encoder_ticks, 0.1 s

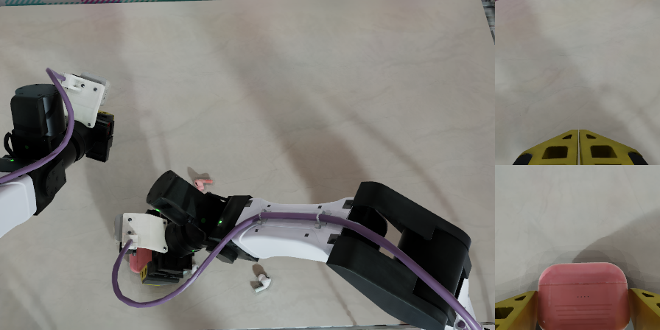R joints 61 120 70 0 -23 -22, 189 166 22, -5 71 -71, 100 5 -2, 60. L joints -7 88 44 4 6 12, 411 238 100, 75 -19 -63, -32 -94 -9, 0. Camera -10 -6 795, 42 -1 -91, -4 -100 -1
2743,3411,2845,2045,1789,1794,60,1968,3044,2553,2098,2116,2187,0

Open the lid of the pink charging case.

2709,3338,2855,1971,1749,1764,46,1956,3065,2660,1924,2173,2292,0
